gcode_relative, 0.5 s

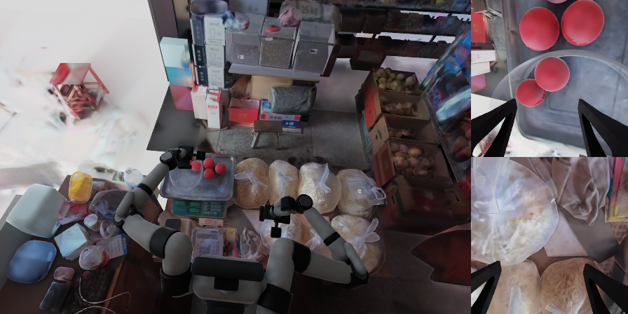R 308 -178 184, 0 4 -100, 1 100 4, 89. L 572 251 220, 29 -19 -94, -96 -3 -29, 68. Camera -113 -14 1318, 55 3 -83, 8 -100 2

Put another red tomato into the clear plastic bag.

T2 G91 G1 X6.2 Y-114.8 Z2.8 A8.9 B6.0 C1.3 S69.6
